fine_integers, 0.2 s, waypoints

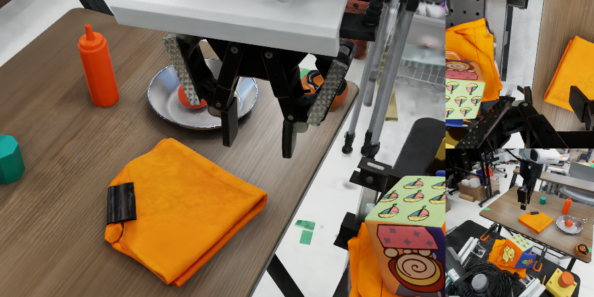R 421 26 173, -6 2 -100, 98 18 -6, 46. Camera 247 392 536, 36 -64 -68, -87 -49 0
42082,2606,17289,-19707,-23639,380,4595

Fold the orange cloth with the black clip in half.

45946,1480,12659,-23400,-20629,171,3642
